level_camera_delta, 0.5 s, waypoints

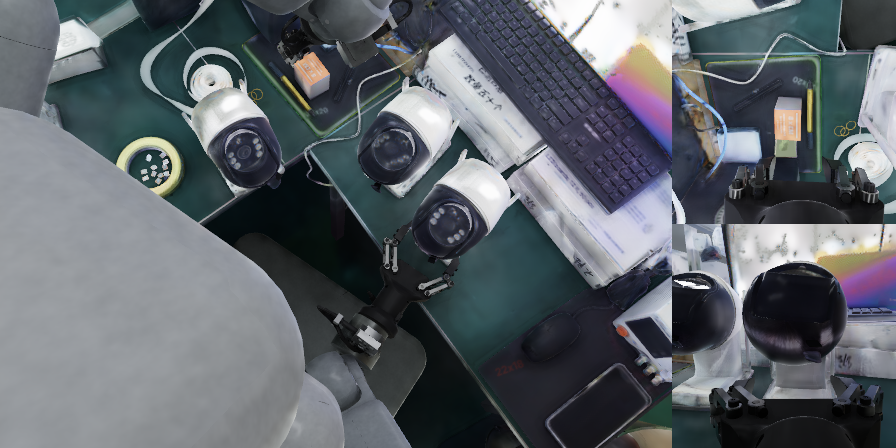R 171 1023 232, 57 9 82, 82 1 -57, 88. L -50 913 510, -20 94 28, -82 0 -58, 54. Camera 1075, 0 97 24, 100 0 0

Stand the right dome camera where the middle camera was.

R467501460500486500501 L500500500500500500501
